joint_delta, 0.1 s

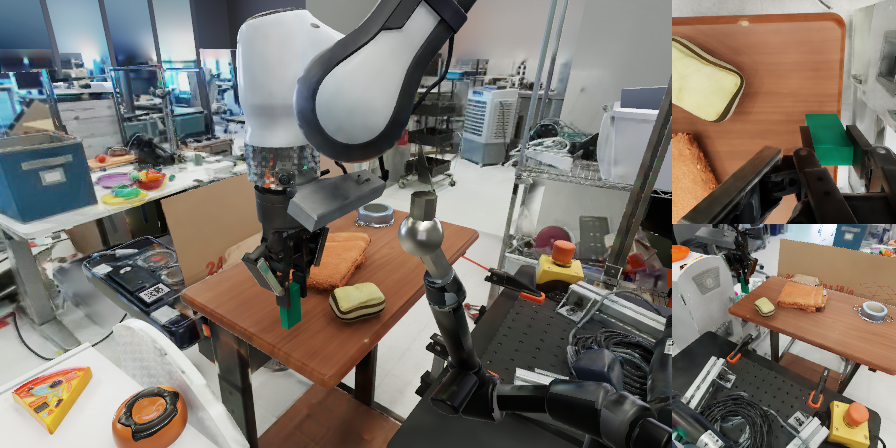R joints 23 23 7 -120 -8 143 32, 503 291 85, 0 -1 -100, -6 100 -1, 29. Camera 157 597 392, 60 -69 -40, -76 -65 0

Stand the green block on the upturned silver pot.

R490445513482523466478471
